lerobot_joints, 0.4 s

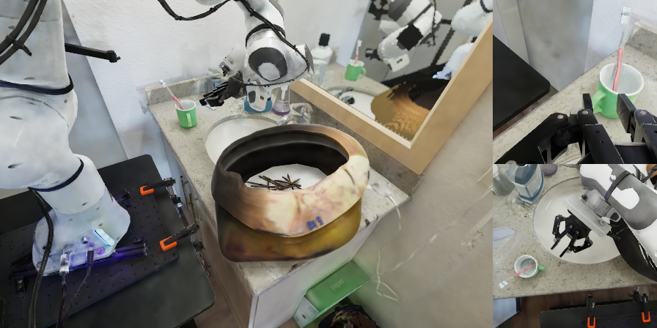R joints -18 20 20 -118 36 92 32, 408 189 158, -59 64 -49, 72 69 3, 30. Camera 128 -498 565, 40 60 -69, 85 -52 3
{"j1.pos": -17.7, "j2.pos": 20.1, "j3.pos": 20.4, "j4.pos": -117.9, "j5.pos": 36.2, "j6.pos": 91.5, "j7.pos": 31.6, "grip.pos": 35}

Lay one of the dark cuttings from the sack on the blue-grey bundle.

{"j1.pos": -19.1, "j2.pos": 10.5, "j3.pos": 17.3, "j4.pos": -120.3, "j5.pos": 26.3, "j6.pos": 93.2, "j7.pos": 25.4, "grip.pos": 34}
